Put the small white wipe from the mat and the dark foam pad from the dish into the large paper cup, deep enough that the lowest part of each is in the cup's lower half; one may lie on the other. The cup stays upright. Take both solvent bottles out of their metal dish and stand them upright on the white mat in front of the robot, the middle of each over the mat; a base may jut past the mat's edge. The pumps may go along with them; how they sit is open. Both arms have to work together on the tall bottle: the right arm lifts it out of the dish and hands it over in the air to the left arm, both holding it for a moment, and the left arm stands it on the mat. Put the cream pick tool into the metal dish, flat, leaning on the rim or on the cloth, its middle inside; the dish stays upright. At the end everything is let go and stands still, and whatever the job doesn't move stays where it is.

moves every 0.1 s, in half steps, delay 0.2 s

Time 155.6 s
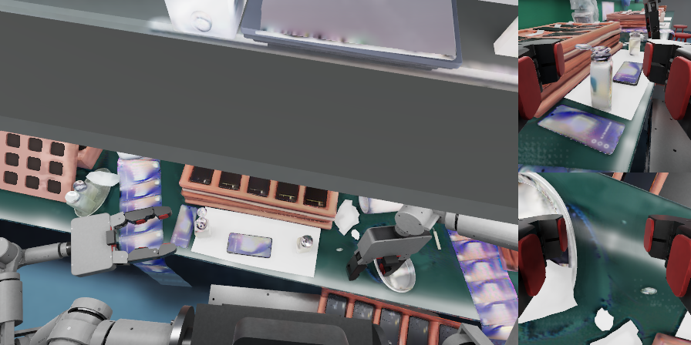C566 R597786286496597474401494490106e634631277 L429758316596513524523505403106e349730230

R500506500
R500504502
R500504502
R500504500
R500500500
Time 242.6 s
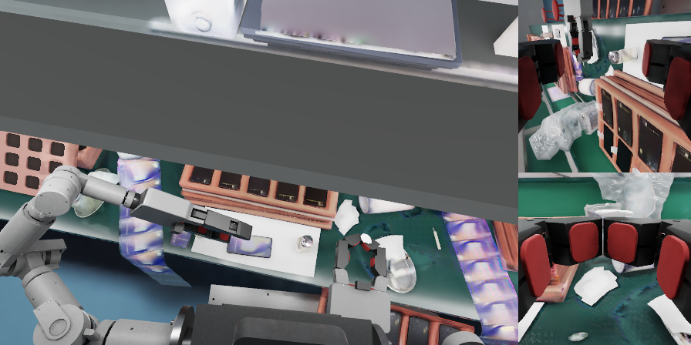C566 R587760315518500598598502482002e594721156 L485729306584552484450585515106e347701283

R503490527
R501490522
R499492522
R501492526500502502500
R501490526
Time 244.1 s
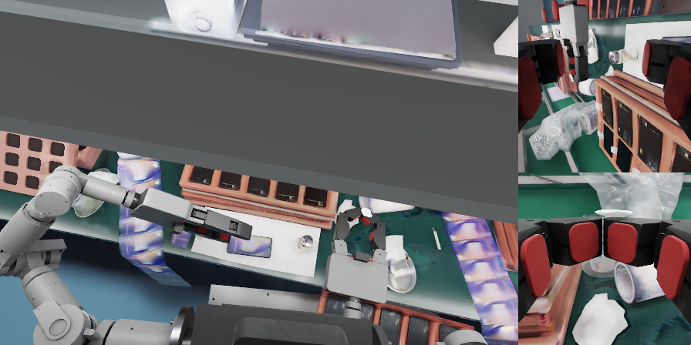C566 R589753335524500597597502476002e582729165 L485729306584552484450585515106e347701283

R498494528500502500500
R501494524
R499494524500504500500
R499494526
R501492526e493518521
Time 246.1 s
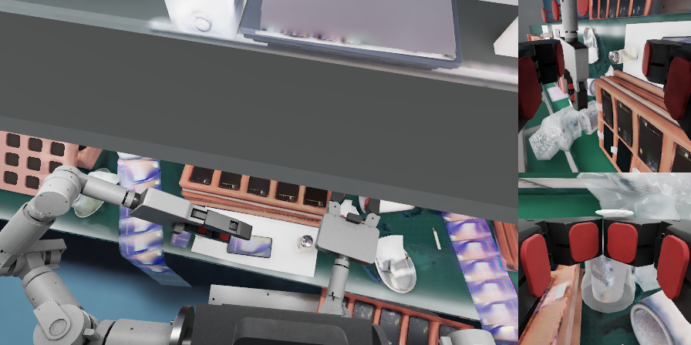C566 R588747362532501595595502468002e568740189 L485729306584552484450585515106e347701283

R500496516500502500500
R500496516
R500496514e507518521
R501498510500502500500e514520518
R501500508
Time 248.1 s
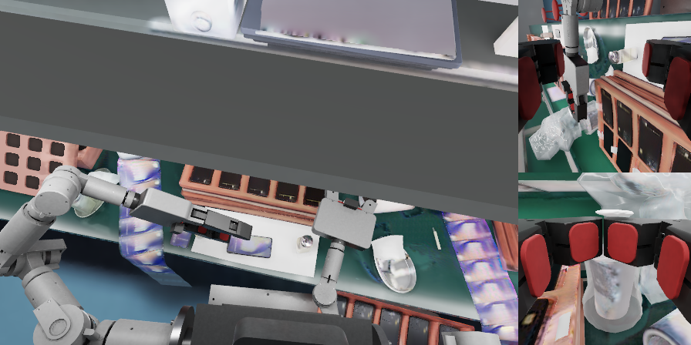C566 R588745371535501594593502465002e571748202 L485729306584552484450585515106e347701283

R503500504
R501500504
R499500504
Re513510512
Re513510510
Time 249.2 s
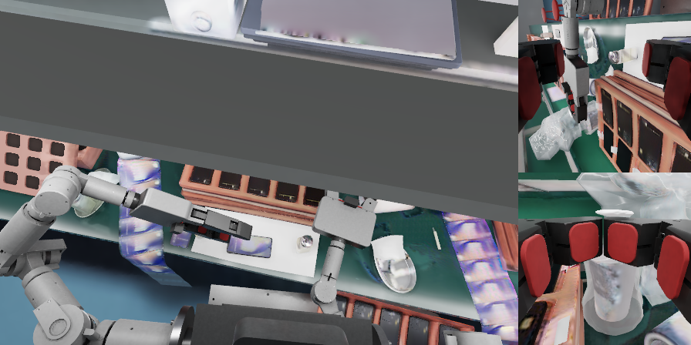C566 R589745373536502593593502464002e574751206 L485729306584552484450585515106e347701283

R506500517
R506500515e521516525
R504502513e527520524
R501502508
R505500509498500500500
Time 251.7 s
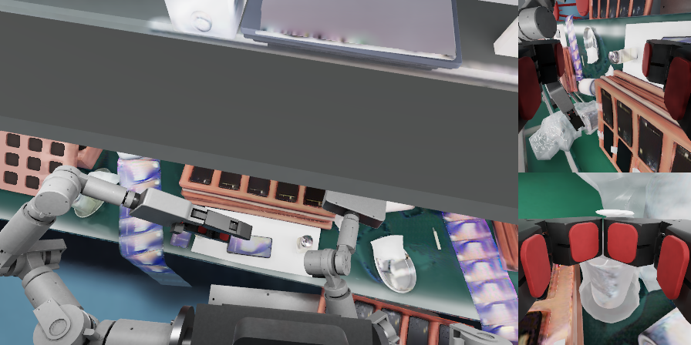C566 R594747382534538586593502463002e570748237 L485729306584552484450585515106e347701283

R498504500472498510500
R498498502474498511500
R494500501474500511500e513440603
R496498501477500509500e516438591
R500498502477500507500
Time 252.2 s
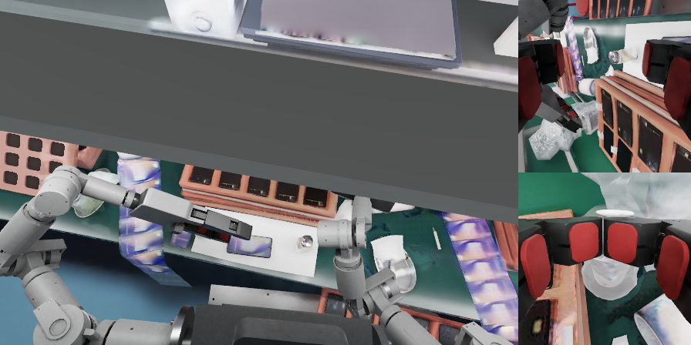C566 R592747382528560575593502463002e572738264 L485729306584552484450585515106e347701283

R498500502483498506500
R500498500489500505500e525472542
Re525490525
hold
hold
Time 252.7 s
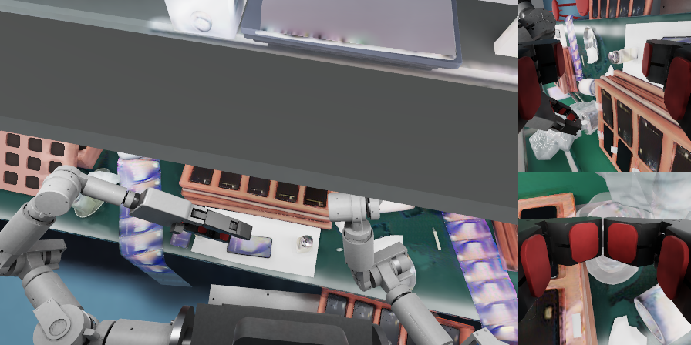C566 R593747382526571565593501462002e575728278 L485729306584552484450585515106e347701283

hold
hold
R496488497500498500530
R497476496500498500530
R496464497500500500540
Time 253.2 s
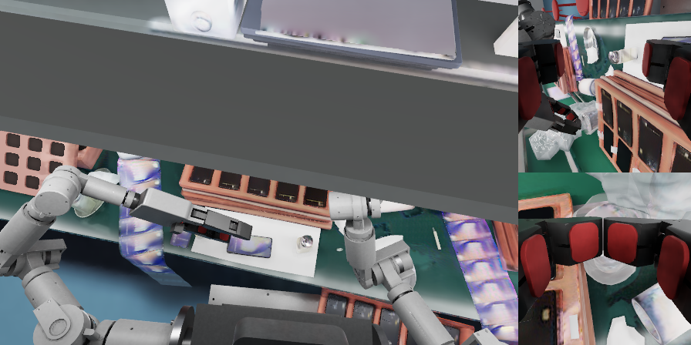C566 R593747381526571565593501462003e576726280 L485729306584552484450585515106e347701283

R494458499500500500534e507470525
R494454499500500500540e508466527
R498452502500500500540
R497456504502500500527
R497462504500500500509
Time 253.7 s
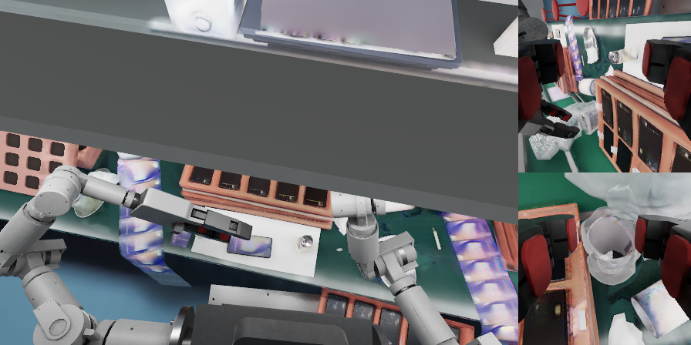C566 R592735381526571566593501462099e576719284 L485729306584552484450585515106e347701283

R498474502
R500484500
R500490500
hold
hold
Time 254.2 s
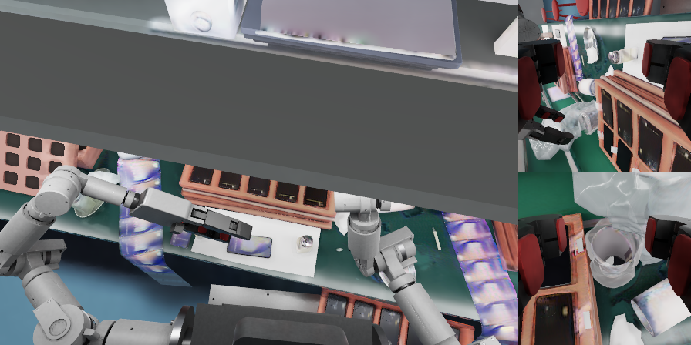C566 R591730382525570567593502463106e573715286 L485729306584552484450585515106e347701283

hold
R506504499500502500500e500504498
R521514493502510498500e503516494
R538526485503520494500e506532487
R553536479505526493500e509544481
R564542470510532489500e512558471
R570544461514536488500e515568462
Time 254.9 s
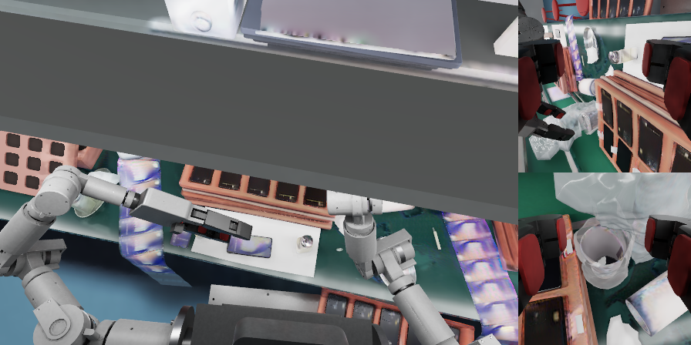C566 R598734379535568564588500452106e575721282 L485729306584552484450585515106e347701283

R565540454518536484500e516574452
R557534449522532483500e518576442
R542526445529526482500e521578432
R522522442530520484500e522574426
R499514443532512484500e520566422
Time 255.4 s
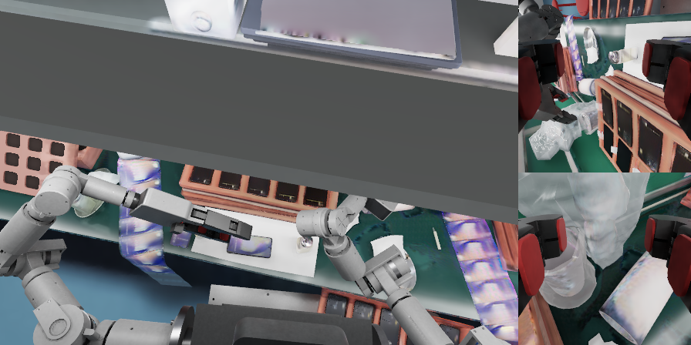C566 R614743367563549561569502428106e579738269 L485729306584552484450585515106e347701283

R479508443534506486500e521560416
R463506445536498489500e521552414
R449504447533492492500e523544416
R442504452529488498500e518532426
R440506454524486501500e515526433
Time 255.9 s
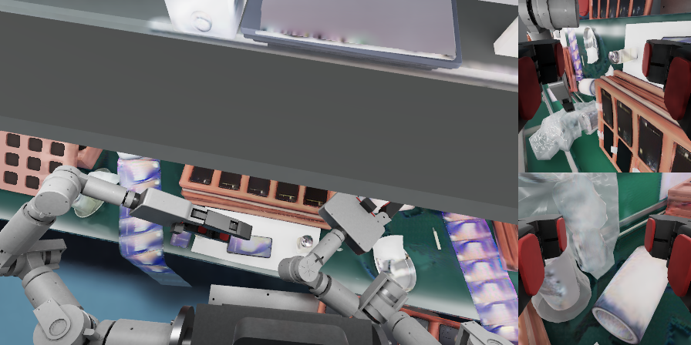C566 R608745352569521569567518428106e584753250 L485729306584552484450585515106e347701283

R443502460520486503500e511518445
R460504470514490502500e509512459
R474502482506494501500e503506478
R489502492e501502492
hold
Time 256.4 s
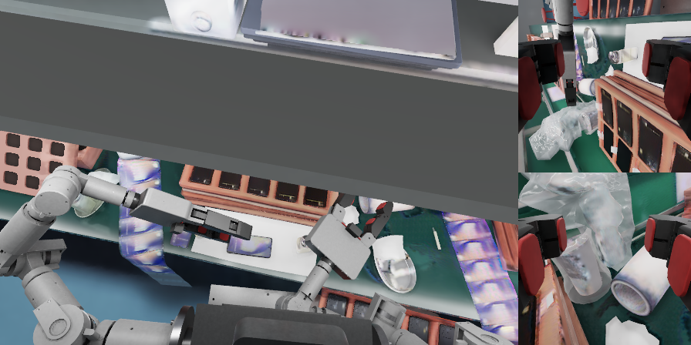C566 R595746344561510579574530439106e588759236 L485729306584552484450585515106e347701283

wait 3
R506502499e504502497
R525506497504502501500e515506490
R547514494508506499500e529510482
R568520489509510495500e540512471
R589524484511510493500e554514459
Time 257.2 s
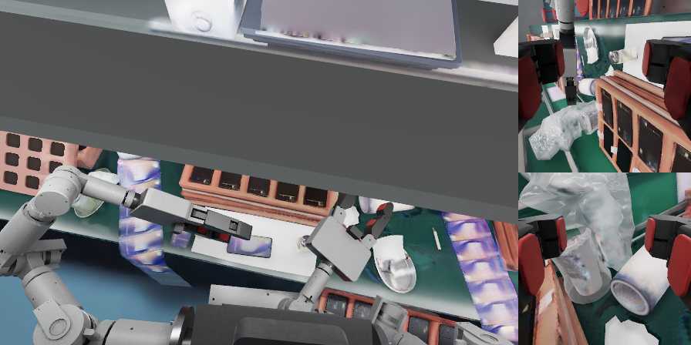C566 R599747343562508578573532439106e592760232 L485729306584552484450585515106e347701283

R602524479515508492500e572514447
R611522472516506488500e581510438
R611516468516502486500e588502431
R612514464516498484500e597494422
R606510464515492480500e602482417
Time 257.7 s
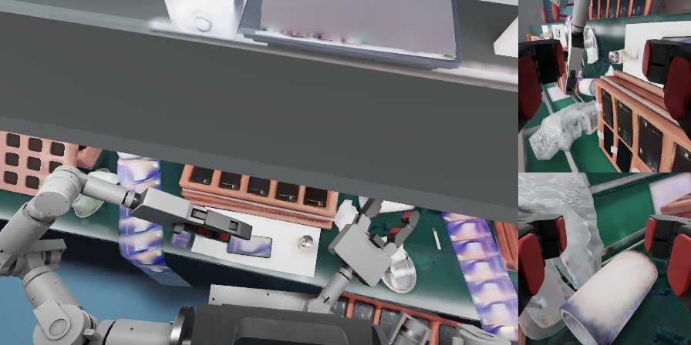C566 R626753337567492574572534439106e610761219 L485729306584552484450585515106e347701283

R595508466511484477500e607468411
R581506466507478477500e609454411
R566508470501472478500e607440419
R552516473497468479500e605426423
R540524475492466483500e597418434
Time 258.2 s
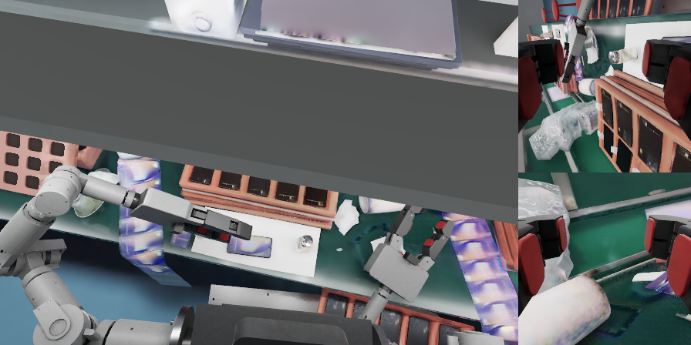C566 R649755328551474582586525455106e637752198 L485729306584552484450585515106e347701283

R531530476486464484500e594406444
R520540474480462485500e587400453
R518546474475464489500e581396464
R514550474473468490500e567402479
R514552474473470492500e558410489
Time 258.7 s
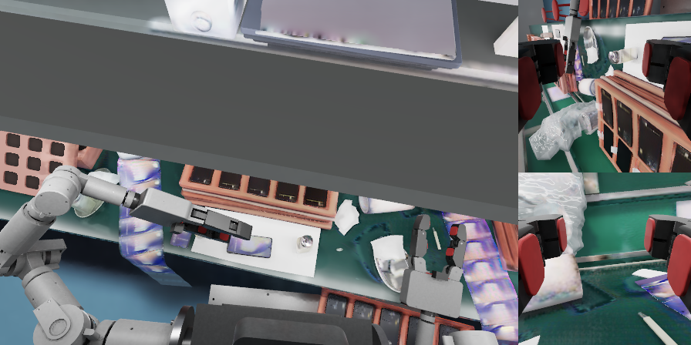C566 R657764322518482597598509483106e660730184 L485729306584552484450585515106e347701283

R514550474475474493500e549416496
R513544476476478495500e540430503
R511538477480484497500e531440506
R508526483484488496500e521458507
R505514491490494497500e512474504
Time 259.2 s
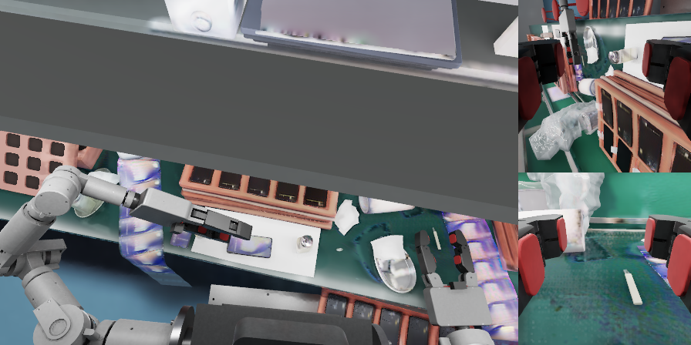C566 R660777315496503600600502504106e673710182 L485729306584552484450585515106e347701283

R501508496e504492503
hold
hold
hold
hold
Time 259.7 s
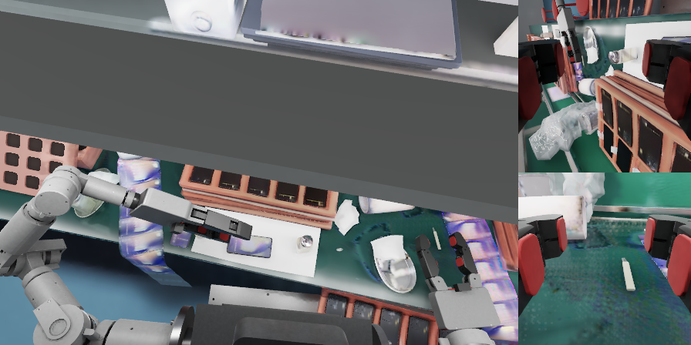C566 R661778314493508599600502507106e675707183 L485729306584552484450585515106e347701283

R504510501502498500500e496514501
R508536499502494500500e487540504
R506556499500490500500e483554508
R500552500500492500500e485546508
R498524500e493522505
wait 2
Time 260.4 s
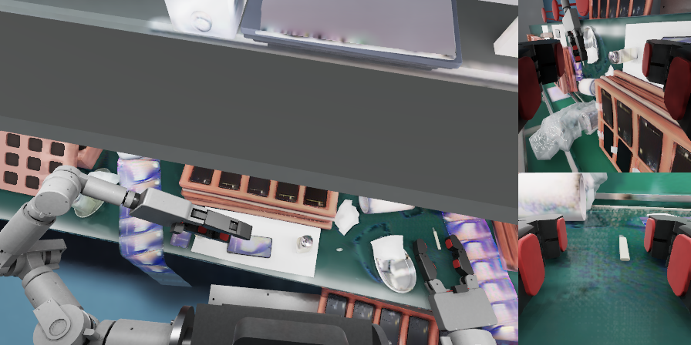C566 R662789313488508599599501512106e672714184 L485729306584552484450585515106e347701283

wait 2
R500502500
R500504500
R500504500
R500504500
hold
R498504500
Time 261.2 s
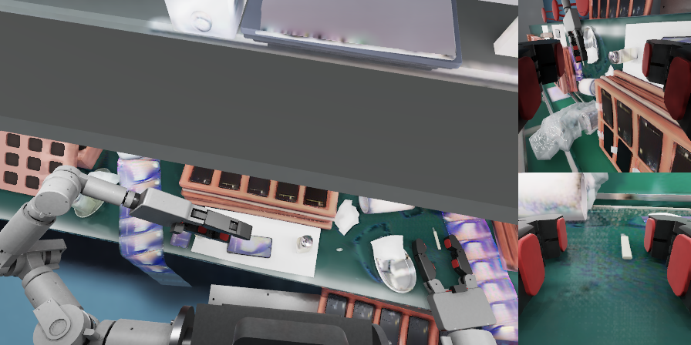C566 R662789314488507599599501512106e672715184 L485729306584552484450585515106e347701283

R498506500
R500506500
R500506500
R500500500
R500500500
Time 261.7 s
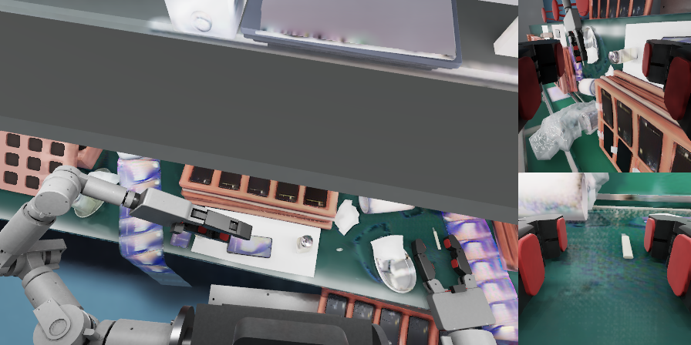C566 R662790314488507599599501512106e671716184 L485729306584552484450585515106e347701283

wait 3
R500498500
R500494500
R505496505500500500477
R513498510500500498477
R519500511500500498479
R525500511500500500484
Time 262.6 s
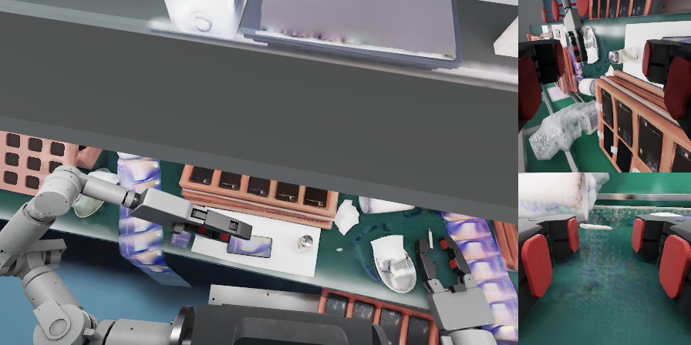C566 R663790314488507599599501512074e672716184 L485729306584552484450585515106e347701283

R517498508500500500507
R512500504500500498479
R516502502
R510500501502500500496
R502502500500500500487
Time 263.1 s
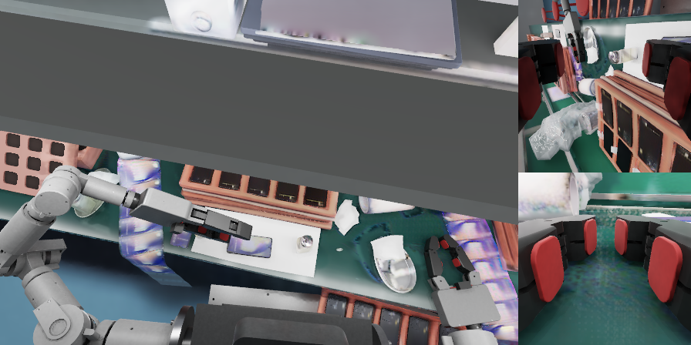C566 R668790316488507599599501512042e672717186 L485729306584552484450585515106e347701283

R498504500
R500502500
R500502502500500500483
R500504500500500500492
R500502500500500500505
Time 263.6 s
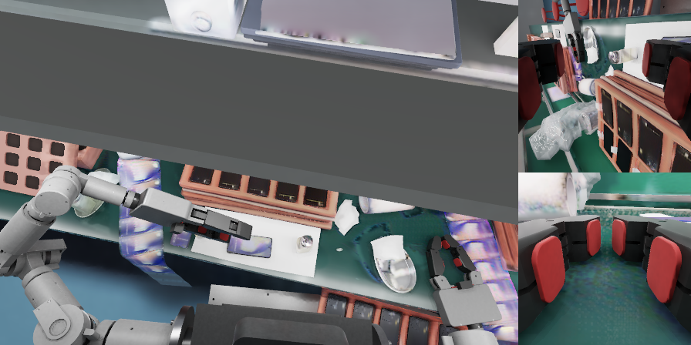C566 R668790317488507599599501512009e672717186 L485729306584552484450585515106e347701283

R498502500500500500495
R500500500500500498496
hold
hold
hold
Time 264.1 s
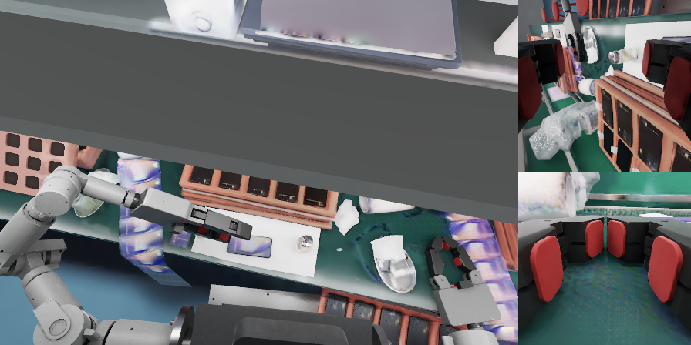C566 R668790317488507599599501512002e673716186 L485729306584552484450585515106e347701283

R500458500
R498414500
R502440498
R508484501
hold
